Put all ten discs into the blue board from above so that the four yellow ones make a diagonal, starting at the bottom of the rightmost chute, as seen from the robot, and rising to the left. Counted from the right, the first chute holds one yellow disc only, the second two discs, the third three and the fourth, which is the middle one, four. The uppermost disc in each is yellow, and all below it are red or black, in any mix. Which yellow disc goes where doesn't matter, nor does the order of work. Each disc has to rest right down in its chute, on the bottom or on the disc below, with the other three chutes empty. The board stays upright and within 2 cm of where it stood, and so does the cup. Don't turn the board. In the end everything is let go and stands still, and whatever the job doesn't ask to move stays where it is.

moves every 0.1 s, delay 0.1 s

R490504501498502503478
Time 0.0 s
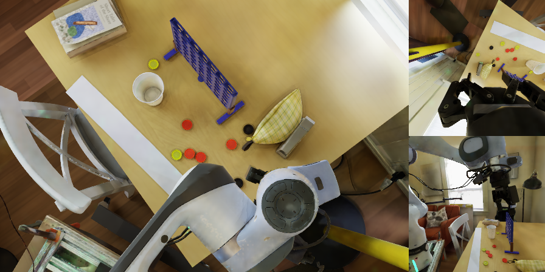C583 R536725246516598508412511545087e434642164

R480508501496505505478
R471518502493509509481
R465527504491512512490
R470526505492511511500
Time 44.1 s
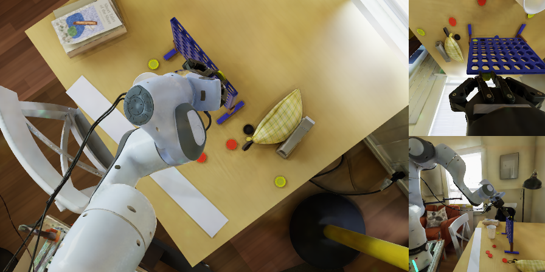C583 R506755313546582535439500579031e444647195

R500497501
R500497501
R500497501
R501497500
R501497500
R501497500
R501497499
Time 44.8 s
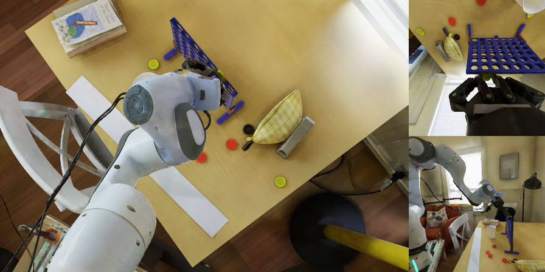C583 R506755313546582535439500579031e444647195

R501498499
R500499498
R500499498
R500499498
R500499498499500500517
R500499498499500500517
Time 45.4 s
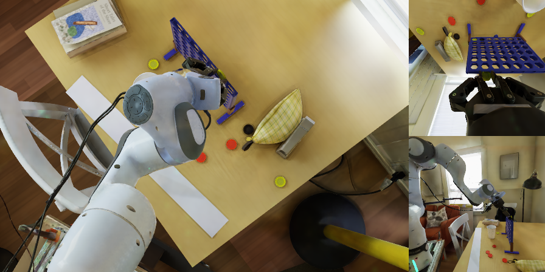C583 R506755313546582535439500579031e444647195

R500499498499500500517
R500500498499500500509
R495497493498501504519
R491495487496502507519
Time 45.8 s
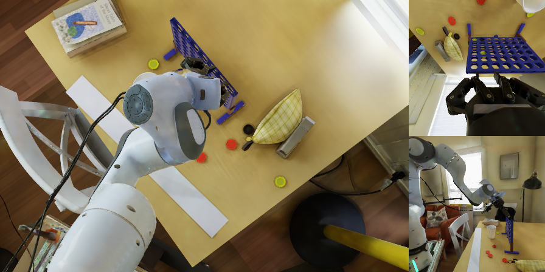C583 R506755313546582535439500579047e444647195

R485499476492504513519
R480505465490505518512
R478514458489505521500
R479522454488505522500
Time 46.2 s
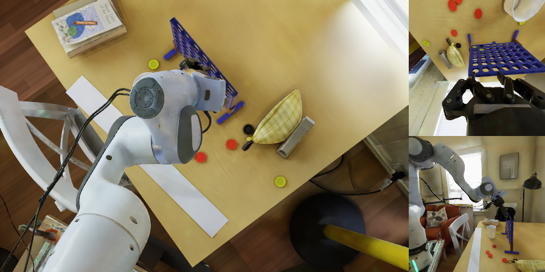C583 R503755309536589528444496583066e443647193

R485518464491503515500
R487522466491503516500
R487526465491503518500
R489521472493502515500
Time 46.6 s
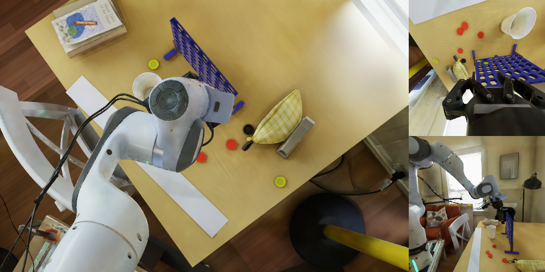C583 R499761299520596518450494586066e442646191

R491525473493503516500
R491530472492504518500
R492526478493503515500
R494531478492503516500
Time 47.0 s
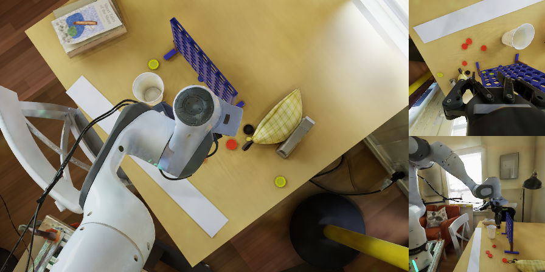C583 R496768290505599511455492589066e443646191

R494534478491504518500
R496527484493503515500
R498531484493504517500
R498534483492504519500
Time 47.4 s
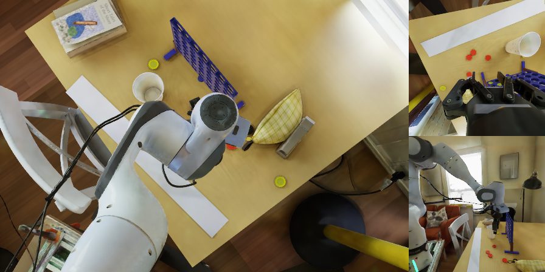C583 R494776283490599504460493591066e447648194

R499527487493503516500
R501532487492504517500
R500536485492505519500
R499529490494504516500
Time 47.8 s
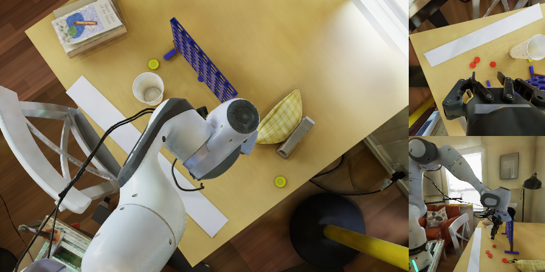C583 R493784277475597497466494594066e452651199

R501534489493504517500
R500537487492505519500
R500529492493504516500
R502535491493504518500
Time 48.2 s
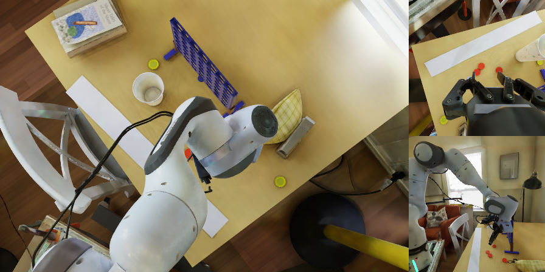C583 R491793271459591492471496596066e459656205

R501537491492505519500
R501531494494504516500
R503533496494504515500
R502530498495504514500
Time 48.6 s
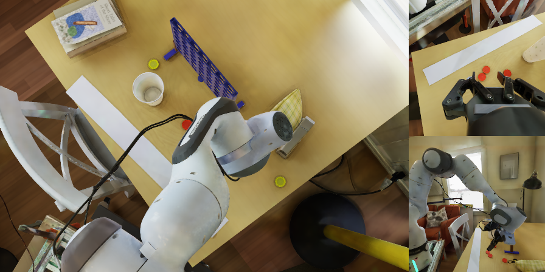C583 R491802267445583488476498597066e467664210

R501528499495504514500
R502521500497503511500
R502519501497502509500
R502516502498502507500
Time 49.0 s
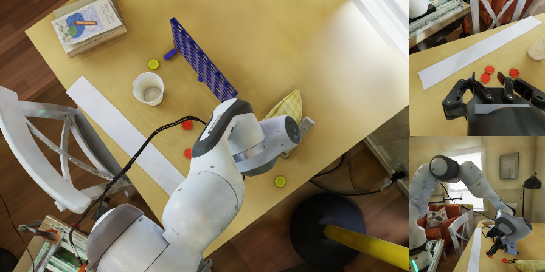C583 R490809266436576486479500598066e473672215

R501514502498502506500
R501513502498502506500
R501511501499501505500
R501511501499501504500
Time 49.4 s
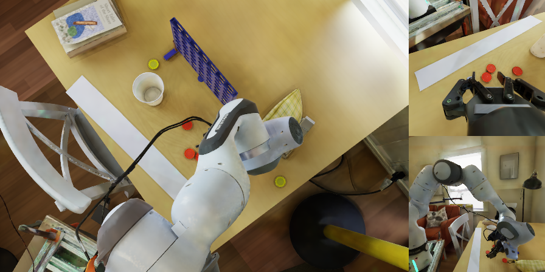C583 R491812265433573486480501598066e476676216

R501511501500501503500
R500511502500501503500
R500509502
R501507502
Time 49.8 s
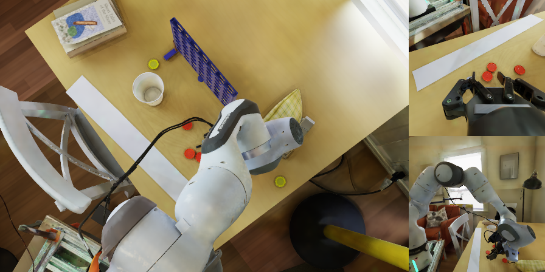C583 R491815265432572485480502598066e477678217

R501505502
R501504502
R501503502
R500503501
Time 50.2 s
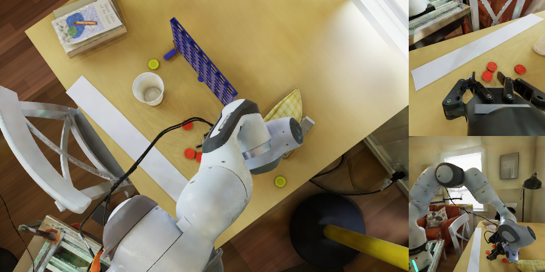C583 R491815266432572485480502598066e478679218

R500503501
R500502500
hold
hold
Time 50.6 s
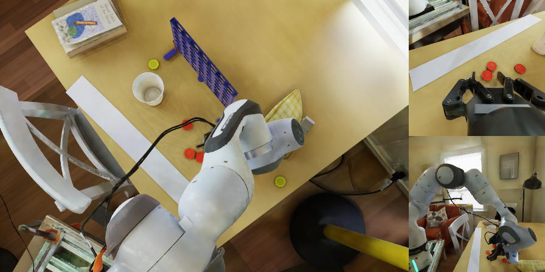C583 R491816266431571486481501598066e478680218

hold
hold
hold
hold
R500499499500500500460
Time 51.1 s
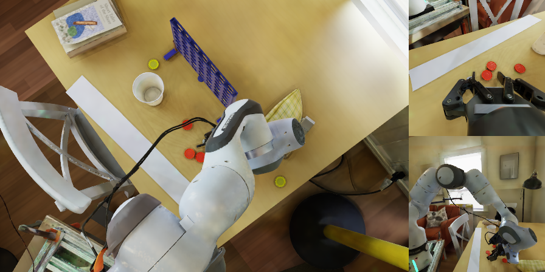C583 R491816266431571486481501598066e479680218

R500499499500500500460
R500499499500500500460
R500500499500500500464
R500500500500500499473
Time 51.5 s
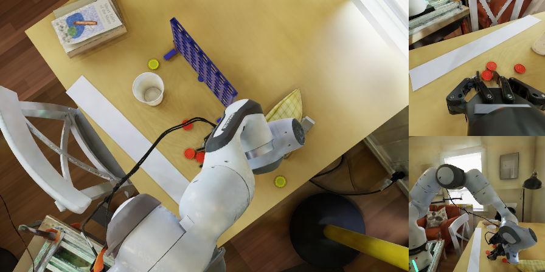C583 R491816266430570486481501598040e479680218

R500501500500500499482
R500501500500500499487
R500501500500500499487
R500493501500500499487
R500485502
R500472505502499495490
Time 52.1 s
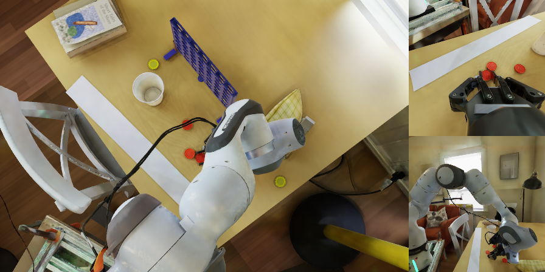C583 R491816266430570486481501598030e478680218

R499460508504497491490
R497449511506495484490
R496445513508494478490
R496444513509493474490
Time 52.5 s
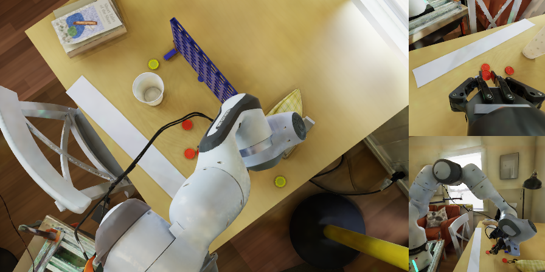C583 R492807271436576489479497598030e474673215

R496445512509493472490
R496447512509493472490
R498450513510493472490
R499452515510493472490
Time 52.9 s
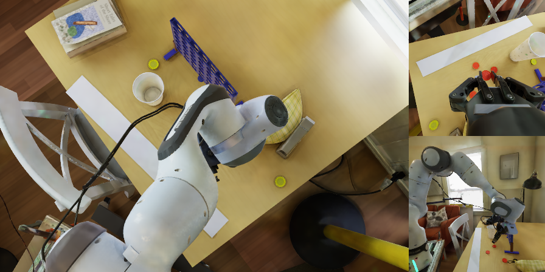C583 R492791279457590494470492595030e460659208

R500454517510494472490
R500455520510494472490
R500455523511494472490
R501456526511494473490
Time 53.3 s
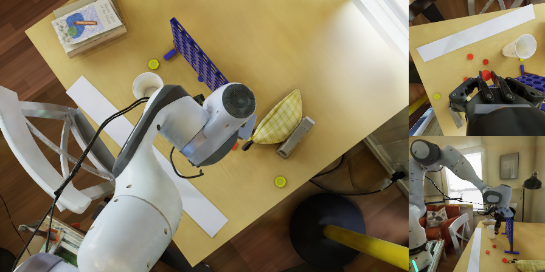C583 R493778287482598502460491591030e450651200

R501456528512494473490
R502458530512494474490
R502459532512493474490
R502461535512493474490
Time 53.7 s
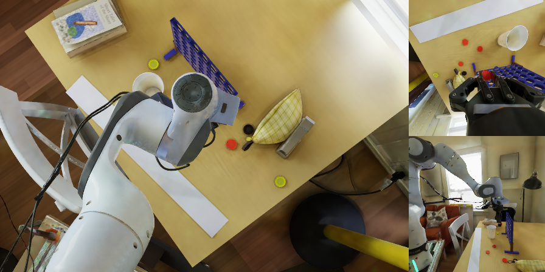C583 R494765297508599512452493587030e443647194

R503462537513493474490
R503468536512494477490
R503475532511494481490
R503481527509495485490
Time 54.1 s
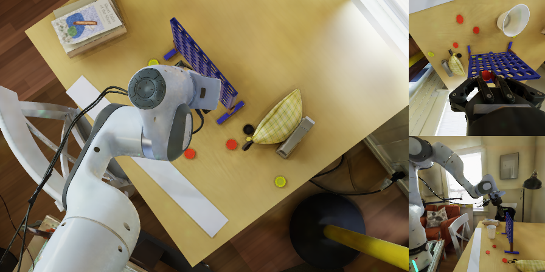C583 R496755308531592524444497583030e441646192

R503487519506497489490
R504491518505498491490
R505493519505498492490
R506495520505497493490
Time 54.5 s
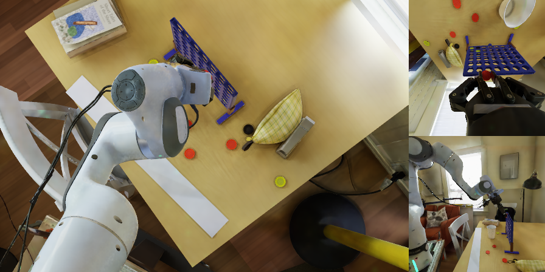C583 R498751312540587529442500581030e441646192

R506498520505497494490
R506500518504498495490
R506502517503498496490
R506503517503499497490
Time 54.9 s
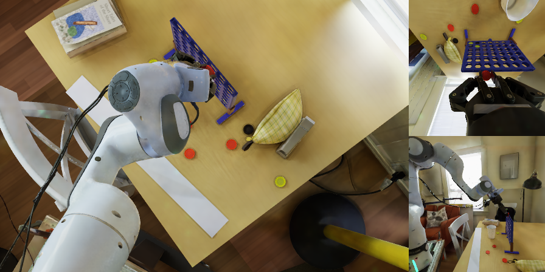C583 R499750315544584532440501580030e441646193

R506503518503498497490
R504503516503499497490
R503502514503499498490
R501501512502499498490
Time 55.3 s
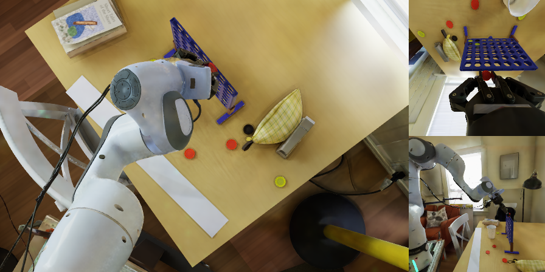C583 R501751317545583533440501580030e442647195

R500500511502498498490
R500500510502498498490
R500500509
R500501508
